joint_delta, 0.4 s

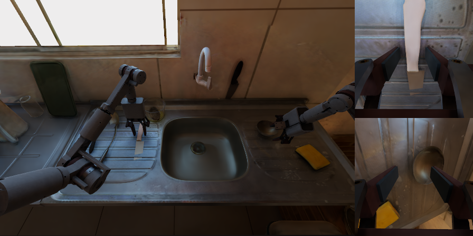R joints 144 -43 -121 -104 55 104 -57, 578 -415 72, 43 0 -90, 90 0 43, 55. L joints -130 -101 120 -77 -16 120 -37, 626 188 20, -8 0 -100, 0 -100 0, 43. Torso joints 626. Base. Head 0 46. Camera 113 0 648, 70 1 -72, 0 -100 -1

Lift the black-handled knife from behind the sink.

R500500500500500500500501 L481505510493470517481502 B500500500 E500500
